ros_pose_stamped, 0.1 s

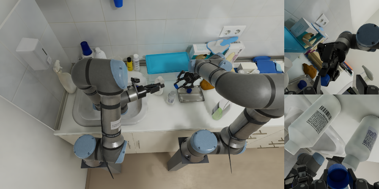R 377 -232 170, -30 82 -49, -63 -55 -54, 35. L 347 -119 231, 34 -94 0, -67 -24 70, 60. Camera -195 12 1015, 52 -1 -85, -4 -100 -1
right_pose: {position: {x: 0.3766, y: -0.2323, z: 0.1701}, orientation: {x: -0.830, y: 0.236, z: 0.298, w: 0.410}}
right_gripper: {position: 0.0354}
left_pose: {position: {x: 0.3474, y: -0.1189, z: 0.2306}, orientation: {x: 0.690, y: -0.156, z: 0.380, w: 0.595}}
left_gripper: {position: 0.0604}

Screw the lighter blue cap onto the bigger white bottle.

right_pose: {position: {x: 0.3790, y: -0.2215, z: 0.1878}, orientation: {x: -0.796, y: 0.213, z: 0.323, w: 0.465}}
right_gripper: {position: 0.0000}
left_pose: {position: {x: 0.3508, y: -0.1231, z: 0.2296}, orientation: {x: 0.691, y: -0.155, z: 0.379, w: 0.596}}
left_gripper: {position: 0.0602}
